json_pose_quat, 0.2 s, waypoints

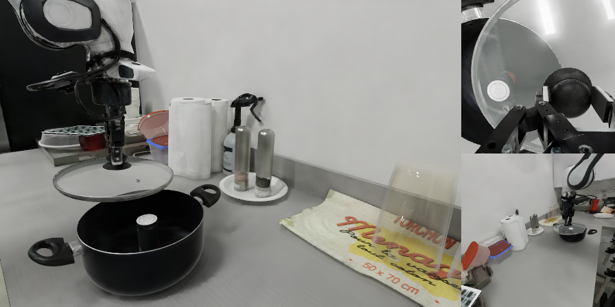R 493 -30 203, -7 2 -100, 27 96 0, 46. Camera 281 -612 397, 67 68 -30, 72 -69 2
{"arm": {"position": [0.493, -0.030, 0.203], "rotation": [0.035, -0.134, -0.990, -0.006], "gripper": 0.046}}

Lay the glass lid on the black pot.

{"arm": {"position": [0.479, -0.069, 0.218], "rotation": [0.032, -0.133, -0.991, -0.002], "gripper": 0.006}}
